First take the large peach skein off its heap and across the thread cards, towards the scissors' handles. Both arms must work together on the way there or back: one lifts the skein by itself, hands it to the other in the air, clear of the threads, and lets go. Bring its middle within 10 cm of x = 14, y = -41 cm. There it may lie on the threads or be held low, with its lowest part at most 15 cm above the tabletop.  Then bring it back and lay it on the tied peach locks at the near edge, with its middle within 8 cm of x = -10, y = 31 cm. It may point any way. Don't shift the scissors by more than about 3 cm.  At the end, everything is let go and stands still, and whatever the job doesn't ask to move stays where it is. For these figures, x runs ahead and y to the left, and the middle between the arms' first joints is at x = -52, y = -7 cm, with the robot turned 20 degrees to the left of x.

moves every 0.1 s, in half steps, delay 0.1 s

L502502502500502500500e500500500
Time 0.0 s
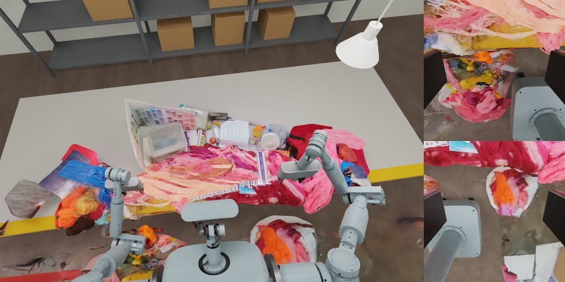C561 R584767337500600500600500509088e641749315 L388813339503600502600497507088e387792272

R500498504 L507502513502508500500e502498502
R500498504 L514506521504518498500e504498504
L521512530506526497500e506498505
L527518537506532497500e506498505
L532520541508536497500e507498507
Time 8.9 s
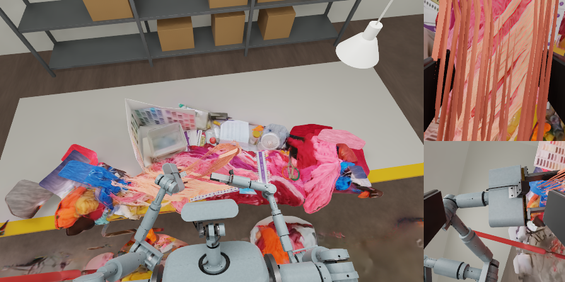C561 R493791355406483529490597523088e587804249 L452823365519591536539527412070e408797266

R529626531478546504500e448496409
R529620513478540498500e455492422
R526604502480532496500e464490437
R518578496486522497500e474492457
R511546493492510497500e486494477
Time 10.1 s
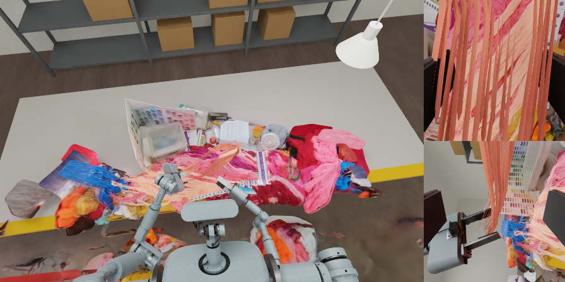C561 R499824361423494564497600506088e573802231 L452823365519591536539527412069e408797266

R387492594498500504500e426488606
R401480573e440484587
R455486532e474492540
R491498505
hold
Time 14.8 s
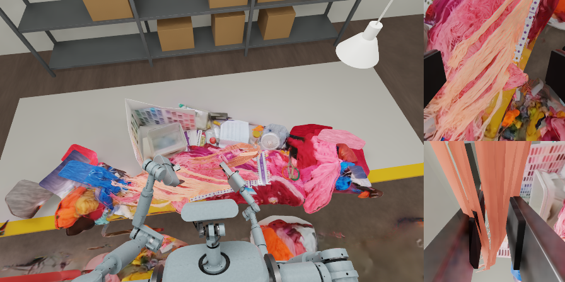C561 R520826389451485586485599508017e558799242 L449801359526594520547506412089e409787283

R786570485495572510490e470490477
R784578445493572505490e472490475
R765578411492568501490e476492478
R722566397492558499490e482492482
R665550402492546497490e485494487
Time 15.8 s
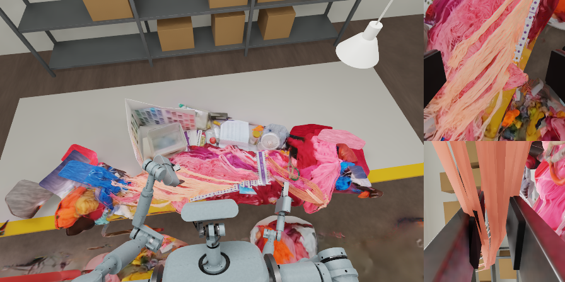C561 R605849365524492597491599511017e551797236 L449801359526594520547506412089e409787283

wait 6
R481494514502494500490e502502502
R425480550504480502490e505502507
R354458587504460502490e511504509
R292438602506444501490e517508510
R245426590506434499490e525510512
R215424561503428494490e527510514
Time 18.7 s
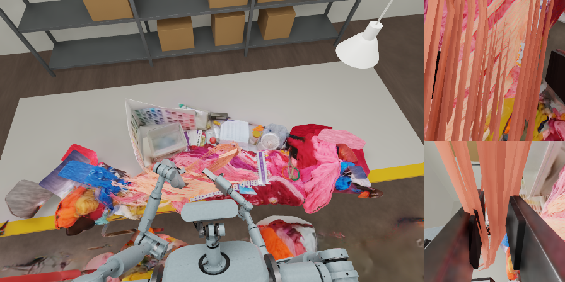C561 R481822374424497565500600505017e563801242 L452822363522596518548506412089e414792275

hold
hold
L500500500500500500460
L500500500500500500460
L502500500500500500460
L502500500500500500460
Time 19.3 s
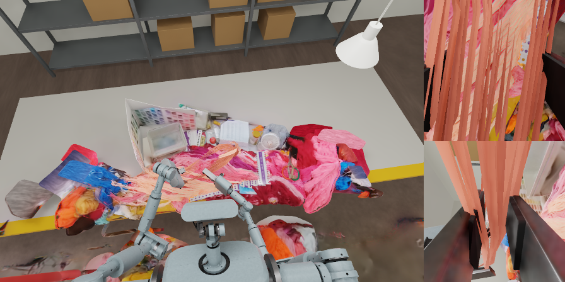C561 R481822374424496564499600505017e563801242 L451822363522596519548506412066e414792275

L500500500500500500460
L500498500500500500460
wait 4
R500500500500500500540
R500500500500500500540
R500500500500500500540
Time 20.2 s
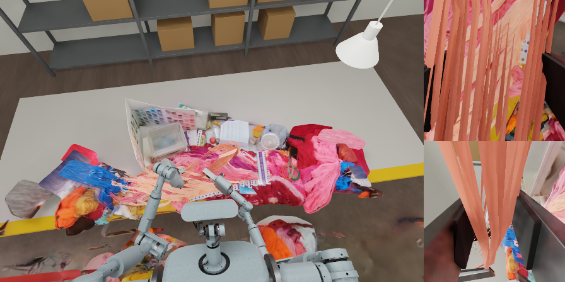C561 R481822374424496564500600505050e563801242 L451822363522596518548506412065e414792275

R500500500500500500538
R500500500500500500521
hold
hold
hold
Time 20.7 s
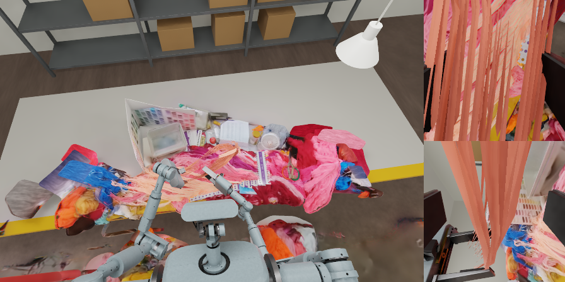C561 R481822374424496564500600505088e566801239 L451822363522596518548506412065e414792275

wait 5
R519502486e512504483
R567506450e540510439
R609506407e570510396
R617500376500498498500e586500371
R595490376500494496500e581490381
R558488413498494496500e555488421
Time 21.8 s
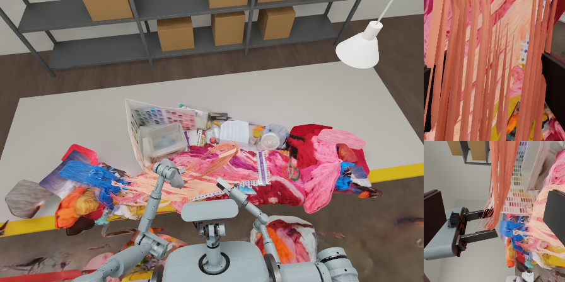C561 R505820351422496563500600506088e578802222 L451822363522596518548506412065e414792275

R521496464e523494468
R503502494
R500502500
hold
hold
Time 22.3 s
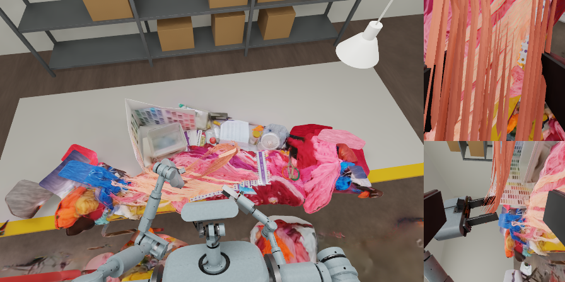C561 R508820346422497562501600505088e583801214 L451822363522596518548506412065e414792275

hold
L498506500e498502498
L492516501502506498490e491506491
L482530504504512498490e483512484
L472546503506516499490e474516478
L464558503508520497490e467520469
L454566502510522497490e461522464
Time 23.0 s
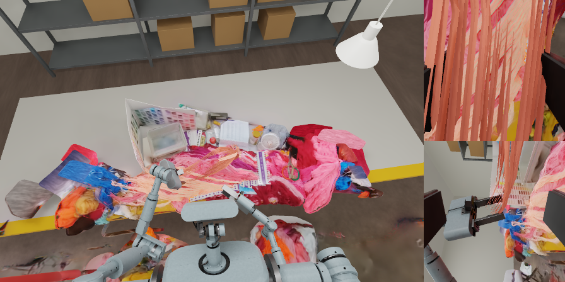C561 R508820346422497562501600505088e583801214 L447830365528594521536511407065e409795270

L444570501512524497490e456522458
L434574500514524499490e452520456
L426574499518524502490e450520451
L420570497520524504490e448518447
L414564494520520504490e450514447
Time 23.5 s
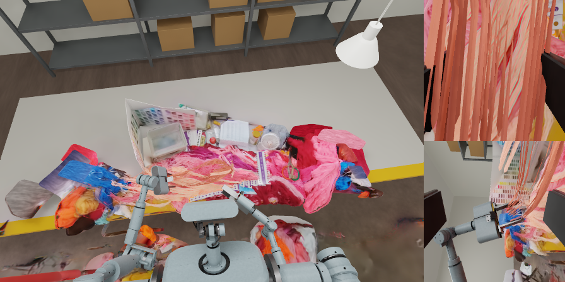C561 R508820346422497562501600505088e583801214 L430849366534589529512527404064e397800258

L412558492520518506490e452512448
L412552492519518510490e456508452
L416544493519516510490e460506454
L424534491517512510490e464504459
L434526492513508509490e471502467
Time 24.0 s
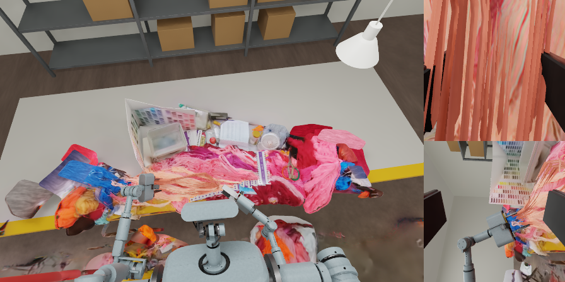C561 R508820346422497562501600505088e583801214 L407861365533585541493546411064e386802247

L450518494509506507490e480500476
L472510496506504503490e489500487
L490504497e495500493
hold
hold
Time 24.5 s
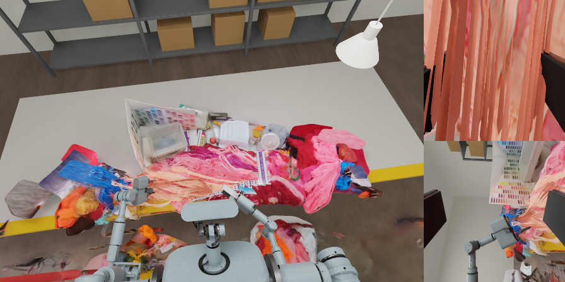C561 R508820346422497562501600505088e583801214 L400864364532584544489550414064e382802242

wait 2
L500502500
L500504500
L500506500
L500504500
L500504500
L500504500
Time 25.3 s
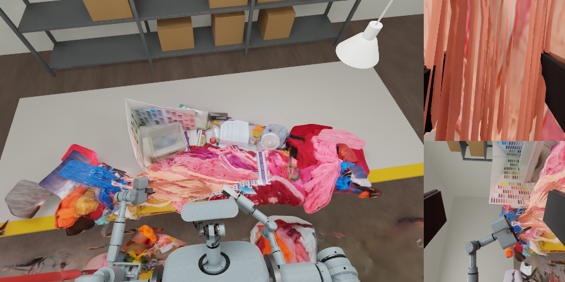C561 R508820346422497562501600505088e583801214 L400865364532584544489550414064e382802242

L500506500
L500506500
L500504500
L500504500
L500504502
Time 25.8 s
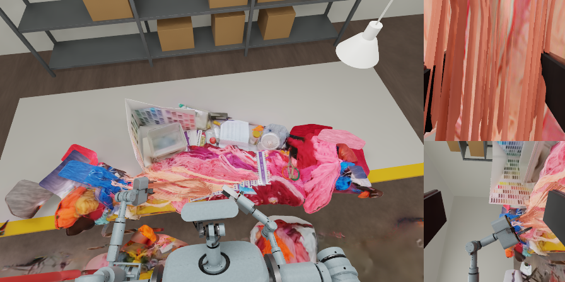C561 R508820346422497562501600505088e583801214 L400866364532584544489550414064e382802242

L500506500
L500506500
L500504500
L500504500
L500504500
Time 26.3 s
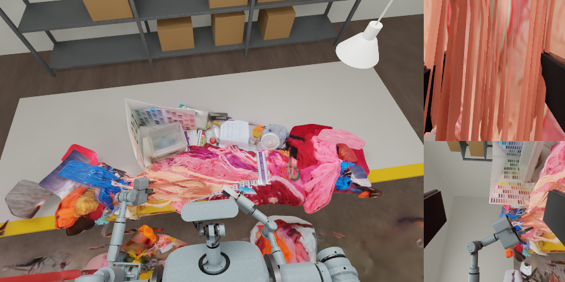C561 R508820346422497562501600505088e583801214 L400868364532584544489550414064e382802242

L500504500
L500506500
L500506500
L500504500
L500504500
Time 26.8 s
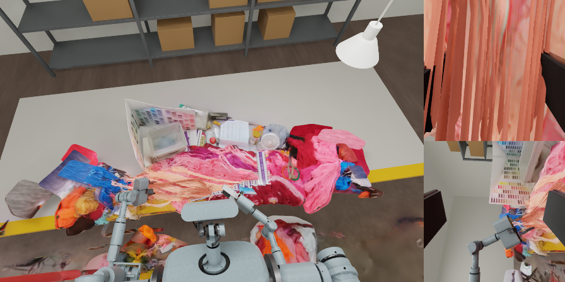C561 R508820346422497562501600505088e583801214 L400869364532584544489550414064e382802242

L500504500
L500504500
L500506500
L500500500
L500500500
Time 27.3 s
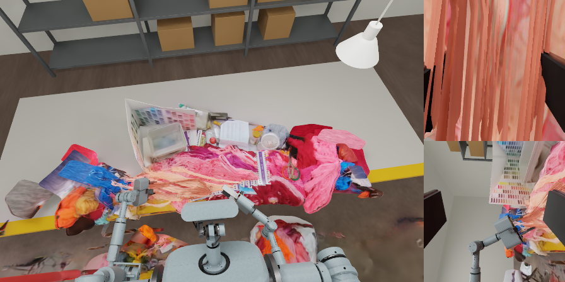C561 R508820346422497562501600505088e583801214 L400869364532584544489550414064e382802242

hold
hold
L500500500500500500525
L500500500500500500525
L500502500500500500517
hold
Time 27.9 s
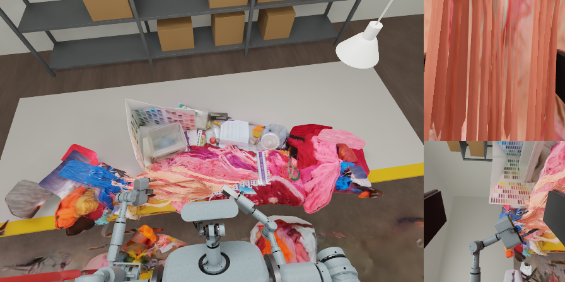C561 R508820346422497562501600505088e583801214 L400870364532584544489550414089e382802242

hold
hold
L491480489
L484460478
L478444472
L475434466
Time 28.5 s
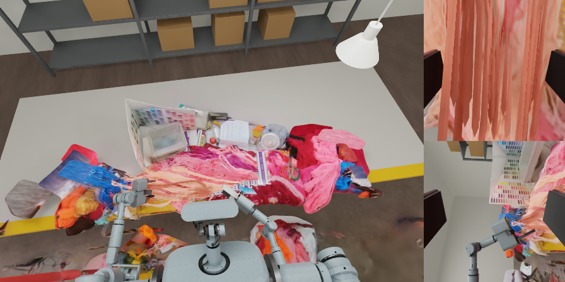C561 R508820346422497562501600505088e583801214 L397860359532584544489549414089e380802238

L475428466
L479424466
L481426466
L483430468
L486444477
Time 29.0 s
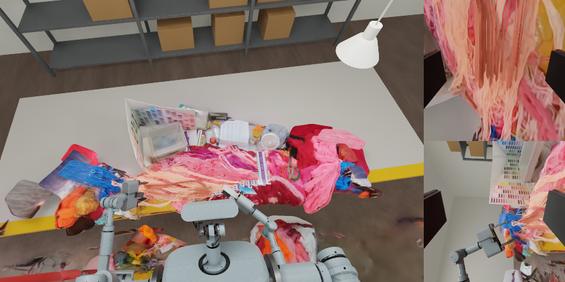C561 R508820346422497562501600505088e583801214 L392842350532584544489549414089e375802233

L489456483
L495478490
L498494498
hold
hold
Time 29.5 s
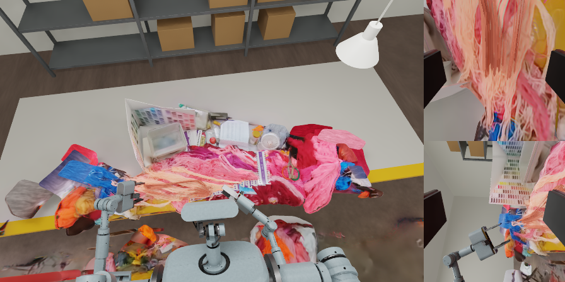C561 R508820346422497562501600505088e583801214 L391836348532584544489550414089e373801232

hold
hold
hold
hold
hold
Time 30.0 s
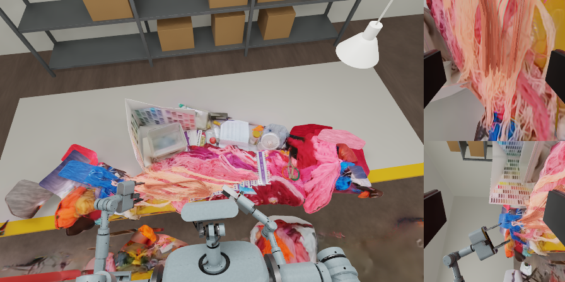C561 R508820346422497562501600505088e583801214 L391836348532584544489550414089e373801232

hold
hold
hold
hold
hold
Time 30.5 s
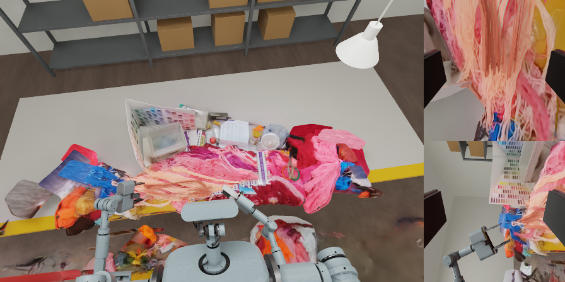C561 R508820346422497562501600505088e583801214 L391836348532584544489550414089e373801232

done
